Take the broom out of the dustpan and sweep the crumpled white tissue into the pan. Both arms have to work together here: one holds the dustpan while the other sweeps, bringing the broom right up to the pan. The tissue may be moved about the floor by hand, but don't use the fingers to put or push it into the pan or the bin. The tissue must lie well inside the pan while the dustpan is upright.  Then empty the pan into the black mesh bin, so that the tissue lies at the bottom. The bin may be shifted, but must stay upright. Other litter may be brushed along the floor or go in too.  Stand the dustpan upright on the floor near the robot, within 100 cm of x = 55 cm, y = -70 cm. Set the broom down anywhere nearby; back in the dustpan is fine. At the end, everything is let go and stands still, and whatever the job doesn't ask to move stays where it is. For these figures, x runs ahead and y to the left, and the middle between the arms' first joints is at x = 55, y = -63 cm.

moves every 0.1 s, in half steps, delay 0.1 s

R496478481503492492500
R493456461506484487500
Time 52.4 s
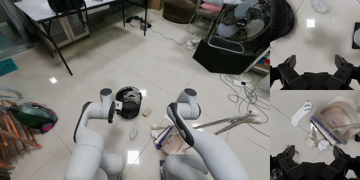C551 R583713351501600503497503400085e581632230 L458718350498600499496499400085e456632233

R494458459505484486500
R494444445507480483500
R496438436508476479500
R495434426509472477500
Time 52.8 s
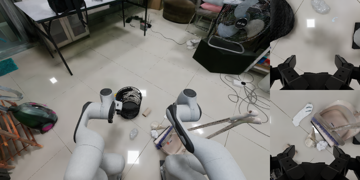C551 R582707347506600506504506400085e581636223 L458718350498600499496499400085e456632233

R497450437506478480500
R498448436506478480500 L508502498499500497500
R501448432506476480500 L519502496
R500442427506474477500 L528504495500502493500
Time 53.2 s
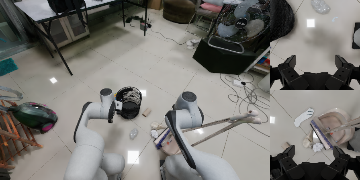C551 R580697339514598511515509402085e582644213 L458718350498600499496499400085e456632233

R501452440506480480500 L528504495500502493500
R503448436503484482500 L537506492500500490500
R507446430500488483500 L544508489501500488500
R511438425497488483500 L551510487501502488500
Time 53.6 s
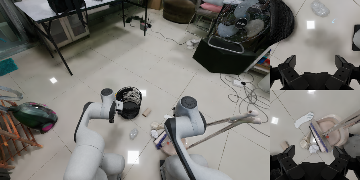C551 R579689331520597516525511404085e584652205 L462718350500600499495499400085e455632233

R509448438499490484500 L544512486501500488500
R514446434496496488500 L545512485501500488500
R517446429492500490500 L546514486501500488500
R520442422488504489500 L550514484502500487500
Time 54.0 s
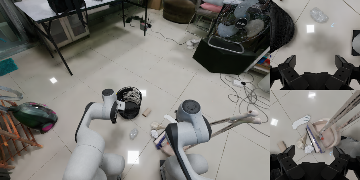C551 R580681322524596516528509404085e584658201 L467718349505600498493498400085e454632233

R518450435490502490500 L544512486502500490500
R518448435488504492500 L545514485502500490500
R522448430488506492500 L545512485504498488500
R525442422486508493500 L550514484504498488500
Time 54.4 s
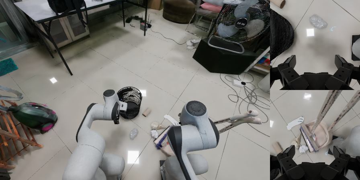C551 R582674312527596511525505403085e584660199 L473719348510599497492498400085e452632233

R523450436488508492500 L543512484502498490500
R524446434488508492500 L543512484502498490495
R525444429486508493500 L546512483504498488495
R528440422486510493500 L550512484504500488500
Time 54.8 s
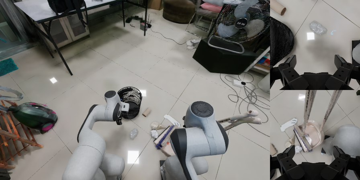C551 R584666301529596505521499402085e584661199 L479720347515599498491499400080e451632233

R523448436487508494500 L543512484502500490500
R523446436487508494500 L543512484502498490500
R523444431486510493500 L543512484502498490500
R524438424485510494500 L549514483502498487500
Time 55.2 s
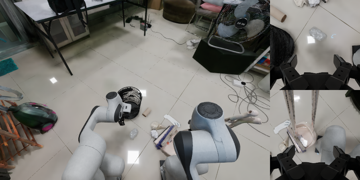C551 R586659292531595500517495402085e582661199 L484721346519598498490499401080e450633233

R521446439486508495500 L540512484502498490500
R522446437487510498500 L543512484502498490500
R527446433486514500500 L543512484502498490500
R532442425483516503500 L549512483502498487500
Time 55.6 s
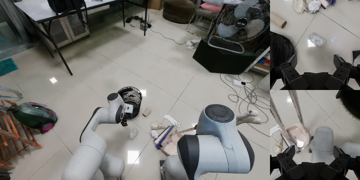C551 R589652281532595494510490401085e580661199 L491722345524597498489500401080e448633233

R529452440485514504500 L541512482502498490500
R538466441489520516500 L551514482502500487500
R548482438492526526500 L560514481501500484500
R557498439495532535500 L572516477501500481500
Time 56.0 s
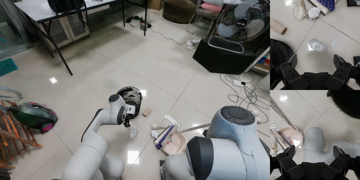C551 R592647273527596488504487401085e579660199 L496722344529596498488501401080e447633233

R560508442499536540500 L576518478501502481500
R558518445501536544500 L578520479501502481500
R550522445502538546500 L578522479501502481500
R545526449504538547500 L577522480501502481495
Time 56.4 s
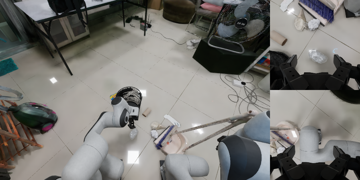C551 R604649264503599485488486402085e577660199 L509724341539592498488503401080e444632235

R539526451504538547500 L577524480501504481495
R537534472503536548500 L576524482501504481495e501488527
R534540490501532552500 L576524482501504481500e504486532
R532548520501526552500 L569524485501504481500
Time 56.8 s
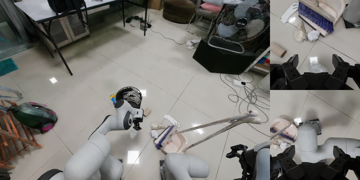C551 R611653259481598490476485404085e577661198 L519725339546589497487504401074e442631238

R531556546496520551500 L566522485501504484500
R524552556495514543500 L552520488502504487500
R522554566493512541500 L550520488501504488500
R520554572493512541500 L550518488501502488500
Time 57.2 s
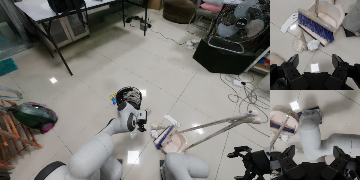C551 R617661263457590493472479406085e580659200 L529727337554584497485506401073e442629243

R518552569494512540500 L547518489501502488500
R521554571496510541500 L551518489501502488500
R523556572495510543500 L554518489502504487500
R523552569496510541500 L550516491501504488500
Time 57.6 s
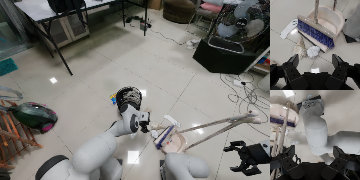C551 R621668271442581494472474408085e583655203 L535728335558581496485507401073e442628247

R521558571496506541500 L552516492501504488500
R521560571498504542500 L555514494501502488500
R518560569499502540500 L554512496501502488500
R512568564501494540500 L557514495501504488495
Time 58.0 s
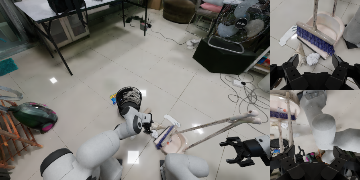C551 R625677280428569496475468409085e591651207 L542729333563577496484508402073e444627251

R503576558505488538500 L557514495502504487495
R498578552508482535500 L556514497501502488500
R490584546512478532493 L557516498501502488500e541488543
R483586542516472530493 L558516497501502488500
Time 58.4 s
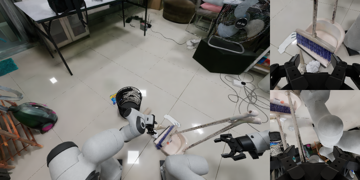C551 R627688287417556493485466407084e601649211 L550730331568573495483509402068e446625256

R480580535516474526500 L554514499501502488500
R481584531516472523500 L558516497501502488500
R482590529516470523500 L559516495502502487500
R486586524515470520500 L556516497502502490500
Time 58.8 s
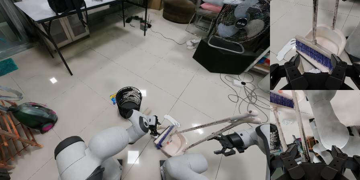C551 R624700293411543485504474403078e612650215 L558731330574567494483510402068e451624261

R486592524515470520493 L557518495502504490500
R487594525515468520493 L559516495502502490500
R487588523514470519500 L556516497502502490500
R486590524515468520500 L559516495502502490500
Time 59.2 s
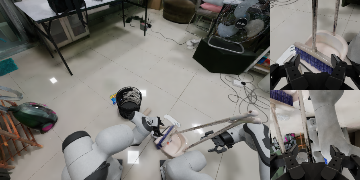C551 R623711296410536476518481403071e622653219 L564732329577563493482511402068e455624265

R486588524517470521500 L557516495502502490500
R487584523518472520500 L554516496502502490500
R490562515514480515500 L541514497500502493500
R494554513513482514493 L537514499500502493495
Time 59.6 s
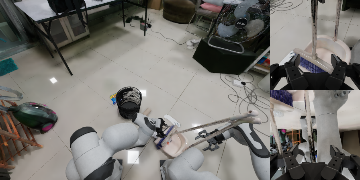C551 R621722300411529466533489406071e634657226 L571733327580559493481513403068e460623269

R498546510512486511493 L534510497500502493495
R500544510512486511500 L532508496500502493500
R502542511510488510500 L531508494500502493500
R502536511509488508500 L529506493500502493500
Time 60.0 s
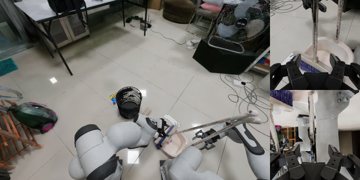C551 R619728301412525460540495408064e640662229 L575734327581558493481514403063e463624272

R504534512510490507500 L526506494499502494500
R504532512508492506500 L523506494499502494500
R503530509508492506500 L522506493499502494500
R503530509508492506500 L521506495499502494500
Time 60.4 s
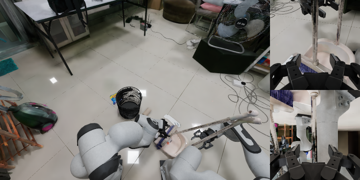C551 R619731302413523457544499410064e643666231 L577734327582557493481514403063e465624273

R504526508507492505500 L519506494499502494500
R504522505505494503500 L515504496
R504516505 L512504496
R505514503 L511504495
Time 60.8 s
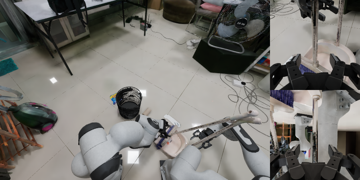C551 R618733303413522456546501411064e646668232 L578735327583556492481515403063e466624273

R506512502 L511502495
R506512502 L511502495
R504510501 L509504497
R502508501 L506504499
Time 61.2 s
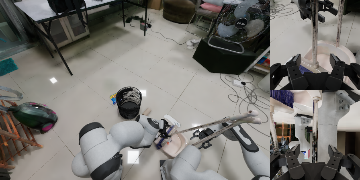C551 R619735303414523455546502411064e646669233 L579735326583555492481515403063e466624274

R502504501 L503502499
hold
hold
hold
